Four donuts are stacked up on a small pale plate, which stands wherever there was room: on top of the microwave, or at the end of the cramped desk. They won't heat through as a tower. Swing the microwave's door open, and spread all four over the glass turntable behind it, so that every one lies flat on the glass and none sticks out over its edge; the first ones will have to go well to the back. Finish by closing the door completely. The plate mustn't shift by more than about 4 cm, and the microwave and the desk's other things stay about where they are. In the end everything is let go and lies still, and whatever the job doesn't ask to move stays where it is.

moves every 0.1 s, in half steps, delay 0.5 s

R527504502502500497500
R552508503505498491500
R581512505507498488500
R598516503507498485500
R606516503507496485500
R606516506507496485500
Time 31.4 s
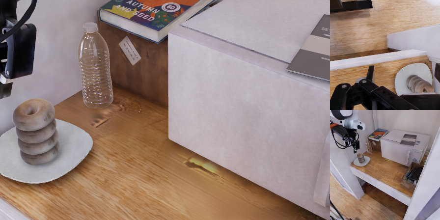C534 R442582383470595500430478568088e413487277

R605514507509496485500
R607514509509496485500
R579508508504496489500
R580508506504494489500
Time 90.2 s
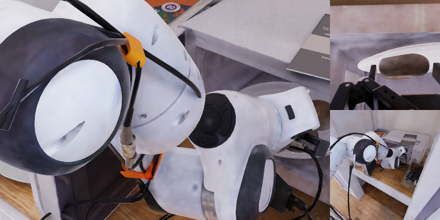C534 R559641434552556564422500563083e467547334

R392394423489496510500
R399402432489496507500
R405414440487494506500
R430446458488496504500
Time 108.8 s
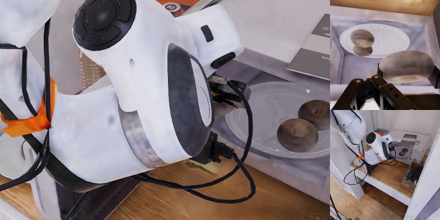C534 R520611417539568562414503551065e442505318

R532568559
R534574567
R530562555
R536558564507500500490
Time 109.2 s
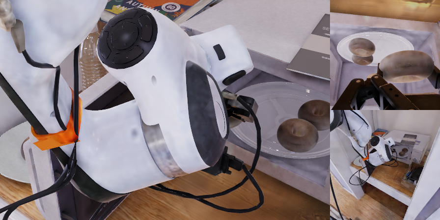C534 R524621422538569562414502551065e447512324

R542554570510500499490
R543550575513500498490e544590531
R550544584516500496490
R554538589520500494490
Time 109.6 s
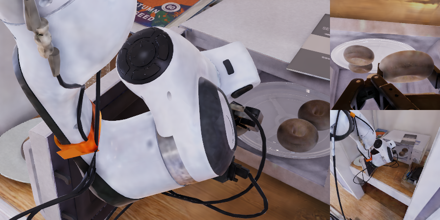C534 R528629428538569561414502551065e452521329

R549530581520498491490
R550528584522498490490
R550526584525496489490
R548526578526496488490
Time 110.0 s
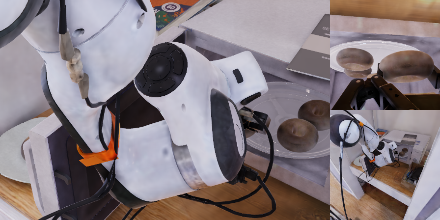C534 R533634435540567563415502552065e456530334

R547524573526496488490
R532520555521496492490
R519514537515496495490
R510508522511496497516
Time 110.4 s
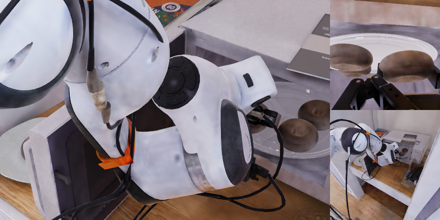C534 R540638445543561567415502553065e459542338

R503502514510498499516
R501502510509498501516
R498504508508498502509e511516493
R498508503506498501500
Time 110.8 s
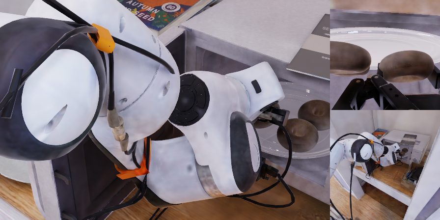C534 R546641454546553572415502553065e462555340

R497508501
R498504499
hold
hold
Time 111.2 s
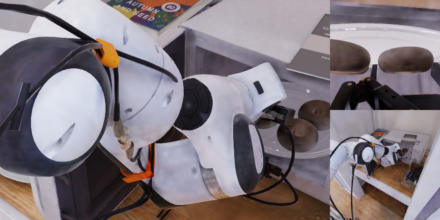C534 R547640456546551573415501552081e463559340

hold
hold
hold
R487490476493500503500
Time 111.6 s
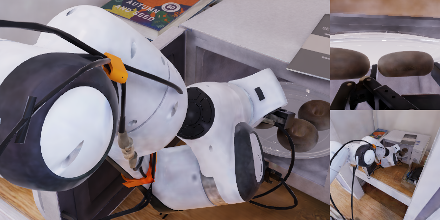C534 R547641456545549575414500552080e464561340

R471480455492502505500
R457468432489500507500
R445460413483500509500e474356477
R439454400480502509500e470342468
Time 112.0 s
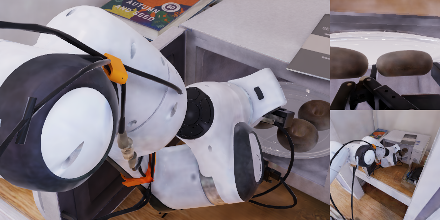C534 R547641456545549575414500551080e464559340

R447462414482502510500
R431448402483500513508
R419436386480500514508
R410420371478498513506
R423436391482498510500
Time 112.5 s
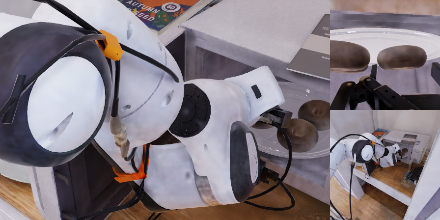C534 R544638451544551574414500551080e463552339

R418430385481498512500
R423438388481498512500
R423438388481498512500
R441454408484500511500
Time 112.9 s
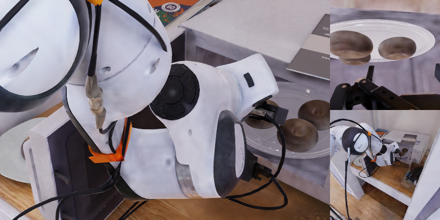C534 R537629440542557571414500551088e459534333

R455474431488502509500
R469490451490504508500
R478502466493504508500
R483506474494504506500
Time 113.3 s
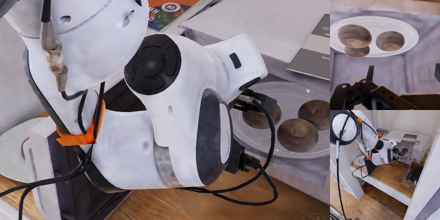C534 R529618429539561569413501549088e454518325

R487504478494504506500
R490500482497502505500
R494496487
R498494492
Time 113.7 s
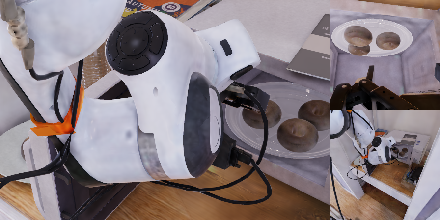C534 R525614424538564567412501548088e451511319

R503498495
hold
hold
R502502504
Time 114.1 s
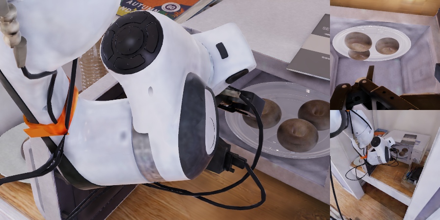C534 R523616422537566565413500549088e451510318

R502502504
R502502504
R502502504
R502502504
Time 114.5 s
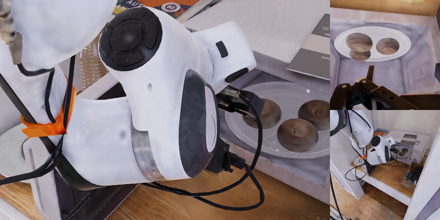C534 R523615420537566565413500549088e450509317

R501502505
R501502505
R496476511503502499500
R491450518505504496500
R482408529509508494500
R473374537511510493500
R447364541510508492500
R429368537505506491500
R415402525500502496500
R407434519
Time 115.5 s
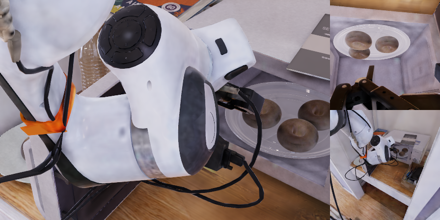C534 R523612422537565566413499550088e449508317

R408458512496496500500
R437478499495496497500
R437490499494494499500
R434498500492494498500
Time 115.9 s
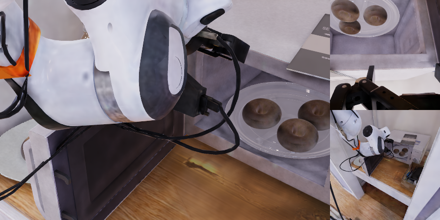C534 R516593431542559569415498553088e439502316

R421502506491492499500
R434500505494494499500
R429500506493492500500
R429502506493492500500
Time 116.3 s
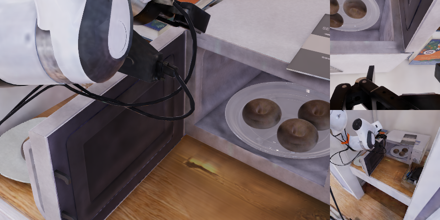C534 R502586437540559570414498551088e429498314

R419504510493490500500
R437500504494492499500
R431502505494492499500
R430502507494492499500
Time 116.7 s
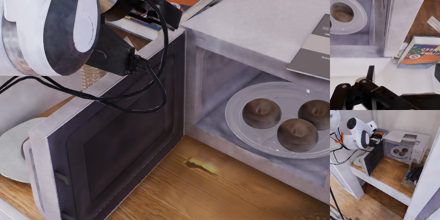C534 R492587440537561570412499548088e425498314

R418504511493490500500
R438502507494492499500
R437502508494492499500
R435504510494492499500
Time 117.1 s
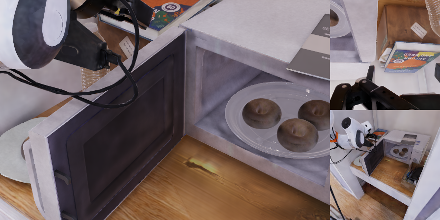C534 R480589443533563570410499544088e420497314

R422506516494490499500
R441504513494492499500
R439512512495492497500
R440522510495494497500
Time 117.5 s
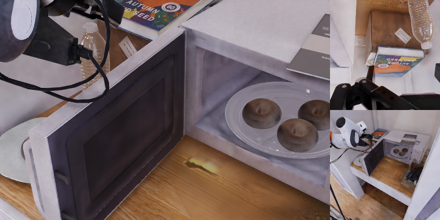C534 R468590446529566570408498540088e415497314

R431530514495494497500
R447524510495496497500
R452536502
R456548495497500498500
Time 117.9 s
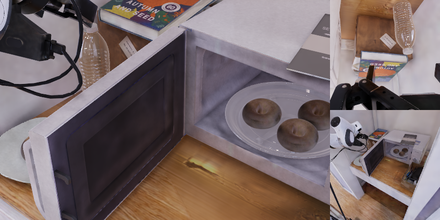C534 R456591449525568569407498536088e411497315

R452560487
R464546490
R475552483501504498500
R485558475503508499500
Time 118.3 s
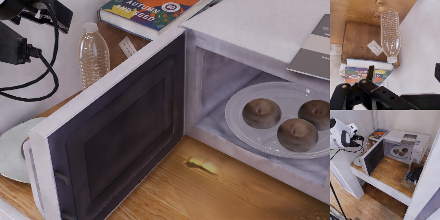C534 R447595450523570568406499533088e407498316

R487568467503508499500
R490552473504508498500
R490556473504508498500
R490558470505508499500
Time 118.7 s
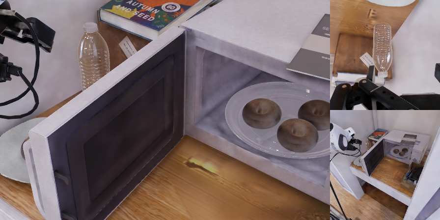C534 R439605448522572565405500532088e402501319

R491568464505508499500
R494552471507506497500
R494556471505508496500
R496554472504508498500
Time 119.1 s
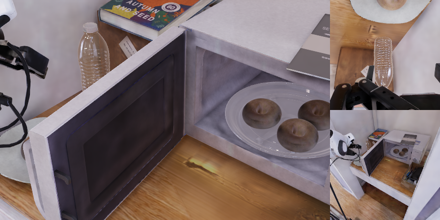C534 R437616443524573563406500535088e398504323

R493554473504508498500e478532529
R492550474505506499500
R499532483507504497500
R507522485506502494500
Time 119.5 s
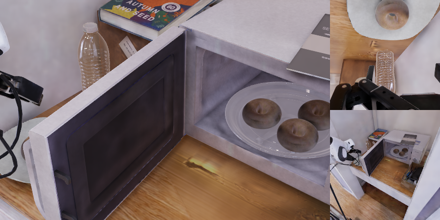C534 R435626438526574563408500538088e395508326

R512516488504502493500
R509514489503502495500
R506512490505502496500
R506508490505502496500
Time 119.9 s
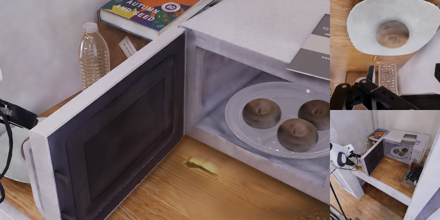C534 R432635434527574561409498541088e392512330

R508508491505502496500
R508508491505504496500
R508508491507504497500
R507504492507504497500
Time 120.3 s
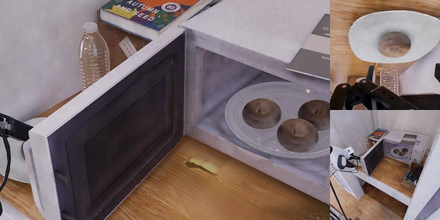C534 R432639432528574561409499542088e391514332

R508498495507502497500e485510502
R508492498505502496500
R509488501505502496500
R509486501505500496500
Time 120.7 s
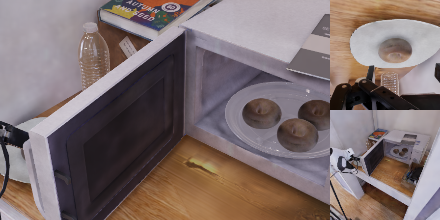C534 R432642431528575560409500542088e390516333

R506486501505500496500
R505488499
R504494498
hold
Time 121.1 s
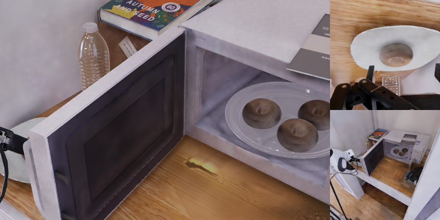C534 R432643430529574560410499544088e389517334

hold
hold
hold
hold
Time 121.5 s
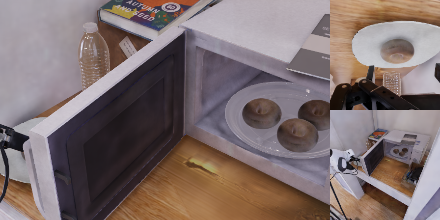C534 R433642430530573562410500544088e388517333

hold
R505514515
R511530525
R518550544
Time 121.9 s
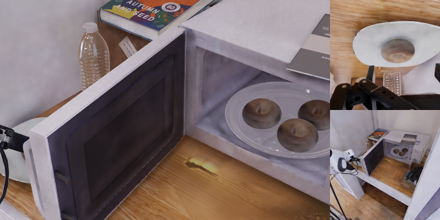C534 R433642430530573562410500544088e388518334

R525566559
R525566567
R524564568503500499500
R521554566
R516548566
R514542562
R514538558503500502500
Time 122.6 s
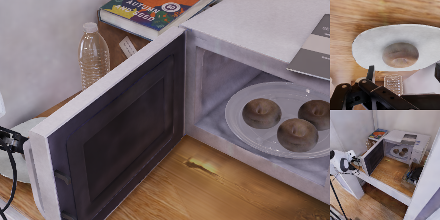C534 R436648434531573561410501544088e388523338

R511530544
R505522531
R499516521
R496512514
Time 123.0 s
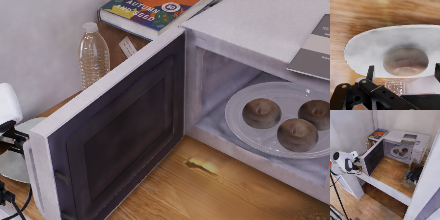C534 R439654440532572562410502544088e390531343

R496510511500500504460
R496508511500500504460
R499508509498500503460
R500506507499500502460
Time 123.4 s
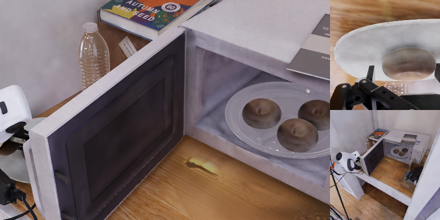C534 R441657445532571563410502544088e391536346

R501506503497500501460
R498506499497498501460
R499504497498498499460
R499504497
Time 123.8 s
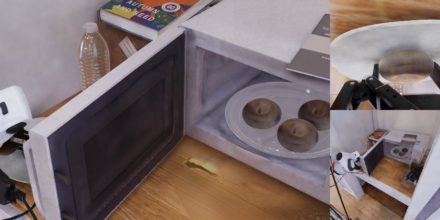C534 R440657446531571564410500544066e392536347

R499502497
hold
hold
R500476496
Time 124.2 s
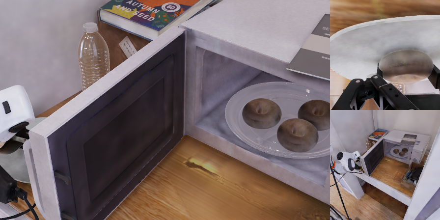C534 R440657447530571564410499544065e393536347

R499452495
R498426492
R497404489
R500416484
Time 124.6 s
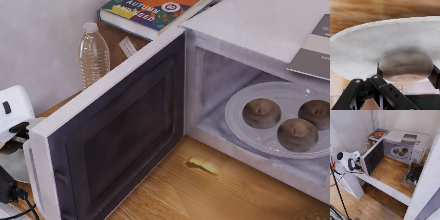C534 R440658447530571564410500543065e393536347

R499438478
R498462476
R500478477
R502482478
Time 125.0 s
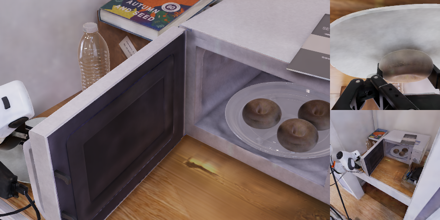C534 R440653449530570564409500542065e393534346

R500484484
R501486491
R500490496
R500494500
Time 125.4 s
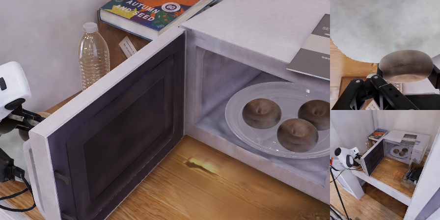C534 R440647448530571564410500543065e393528343

hold
R501502503
R500502504
R500502504
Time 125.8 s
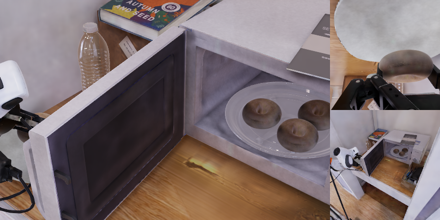C534 R440645446530571563410500543065e393526342

R500502504
R500502504
R500502504
R500502504
R500502504
R503476507
R505448510503496499490
R508406514503492499490
R510370515504490498490
R510346511504488498490
R510338503504486498490
R510340492503484499490
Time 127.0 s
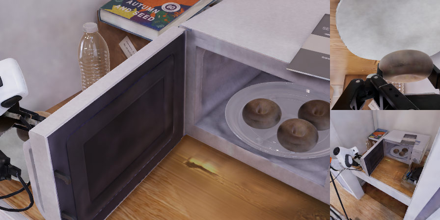C534 R440643446531571564410500543065e393524340

R514342485501484498490
R534350471502488497490
R550358460504490498490
R560390447504494498490
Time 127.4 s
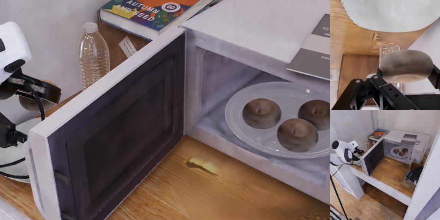C534 R442627451529568568408500540065e396517335

R564420440
R568442438503496499490
R548464452
R551472451504498498490
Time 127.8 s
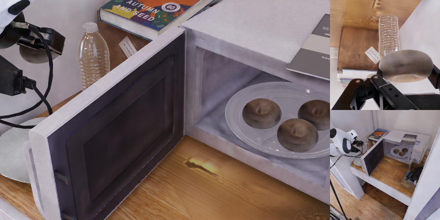C534 R448601452527565571406500535065e404503323

R551474451504500498490
R560474447505500496490
R549476457505500496490
R556474454508500495490
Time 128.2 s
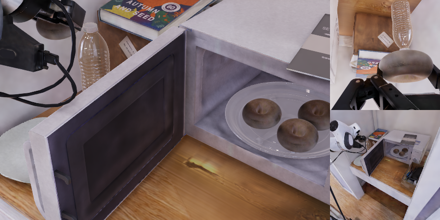C534 R459591445527564572407500536065e411497314

R559472452508500495490
R570472446508502495490
R555474456508502498490
R553472455508502498490
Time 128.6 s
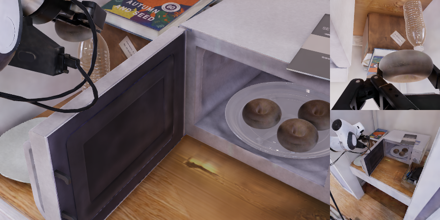C534 R466589440529564571407500538065e415495310

R553472455510502499490
R562472451510504499490
R549476462510502499490
R552480461509502501490
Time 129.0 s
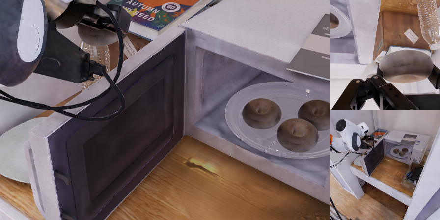C534 R478587432532562571409501540065e419493306

R553482462509502501490
R566484456509504501490
R552484468509504501490
R552500475506504501490
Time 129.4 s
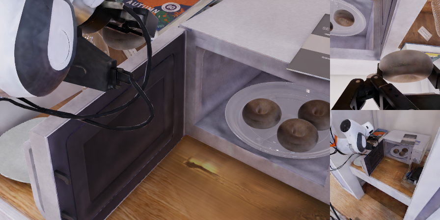C534 R488585425535561571410502543065e423492302

R553514483504504500490
R563528484503504502490
R554524495
R550542507502502501490
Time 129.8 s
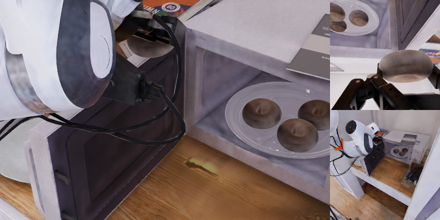C534 R497585419537560571411502545065e426492300

R545556518499502502490
R545572522497500505490e548540564
R537558524e545534553
R536564526500500504490
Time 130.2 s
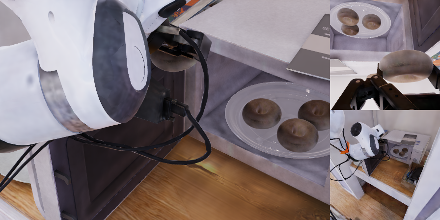C534 R506588412539561569412501548065e430493302

R536570526498500503490
R533582531497500505490
R525566532
R528570535500500504490e551548547
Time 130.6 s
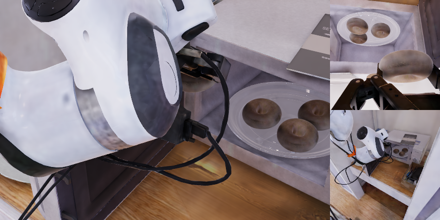C534 R512597412539564566413501550065e434496307

R530574539501500505490e554554546
R534582541500500504490
R531566533
R531568542
